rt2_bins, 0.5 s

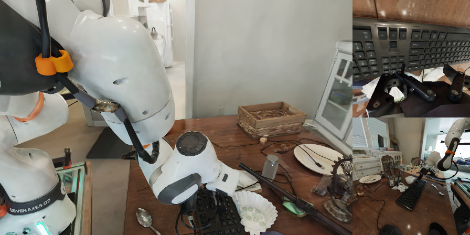R 514 -76 63, 40 25 -88, 9 95 31, 85. Camera 232 -491 617, 29 84 -46, 94 -33 -2

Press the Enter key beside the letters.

0 129 152 116 128 129 129 1
